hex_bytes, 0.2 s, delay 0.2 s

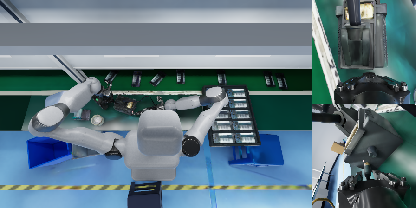R -163 1151 306, -95 27 -16, 16 85 51, 26. L -334 1114 392, 19 98 -3, -33 4 -94, 0. Camera 1188, 0 95 32, 100 0 0

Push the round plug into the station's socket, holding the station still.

8088097F380C7EB7FFFFF808814802800800800FFF
